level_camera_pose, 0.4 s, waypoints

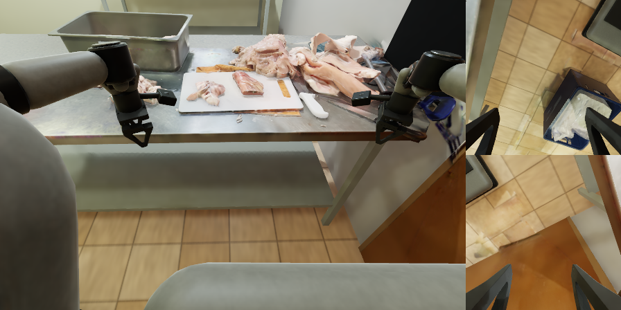R 421 422 484, 0 100 1, 46 -1 89, 54. L -241 411 462, -1 100 1, 44 1 -90, 77. Base. Camera 502, 1 73 69, 100 -2 0
R605606371500600501546499589054 L440603365499600501544501410077 B500500500

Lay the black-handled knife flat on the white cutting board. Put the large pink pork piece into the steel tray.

B510500492
